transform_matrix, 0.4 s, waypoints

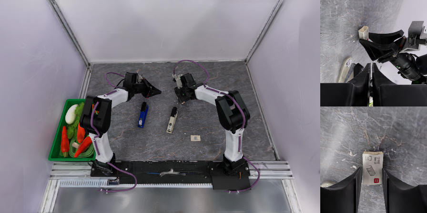R 420 -88 28, 48 28 -83, 52 -86 0, 31. L 418 54 118, 44 -75 -50, 25 -43 87, 0. Camera -162 16 963, 49 3 -87, 0 -100 -3
right matrix: 0.710 0.517 0.478 0.420 0.432 -0.856 0.284 -0.088 0.556 0.005 -0.831 0.028; gripper: 0.031
left matrix: 0.864 0.251 0.437 0.418 0.504 -0.430 -0.749 0.054 0.000 0.867 -0.498 0.118; gripper: 0.000

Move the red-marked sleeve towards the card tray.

right matrix: 0.716 0.525 0.460 0.418 0.439 -0.851 0.288 -0.087 0.543 -0.004 -0.840 0.019; gripper: 0.029
left matrix: 0.864 0.252 0.436 0.418 0.504 -0.429 -0.750 0.054 -0.002 0.868 -0.497 0.118
